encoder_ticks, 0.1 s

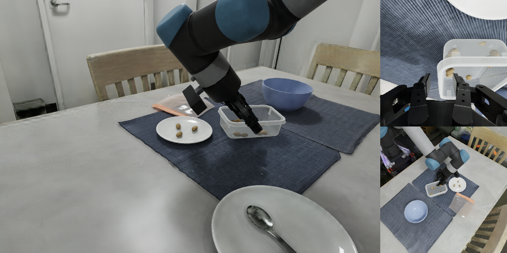R joints -176 -53 95 -107 -124 -49, 545 31 50, -32 -58 -75, 87 -49 0, 36. Camera 240 514 319, 65 -61 -46, -66 -75 5
42,1444,3134,836,637,1492,36

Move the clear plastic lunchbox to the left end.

41,1448,3136,835,636,1492,36
